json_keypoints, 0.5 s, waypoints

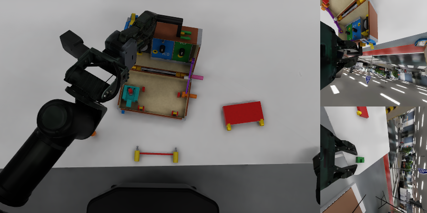R 315 -524 19, 81 -29 -51, -34 -94 0, 40. L 640 8 193, 77 -53 -35, 37 -7 93, 18. Camera 303 -1 843, 17 -1 -98, 2 -100 2
{"right": {"points": [217.5, -489.4, 79.8, 325.0, -496.2, 18.8, 304.5, -552.7, 18.7]}, "left": {"points": [547.6, 71.4, 235.0, 647.4, 6.6, 210.3, 633.3, 9.2, 175.4]}}

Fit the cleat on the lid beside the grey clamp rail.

{"right": {"points": [227.8, -493.0, 74.5, 329.0, -518.5, 14.4, 322.3, -537.3, 14.5]}, "left": {"points": [547.0, 71.2, 232.2, 643.2, 7.2, 198.2, 635.5, 8.6, 179.8]}}
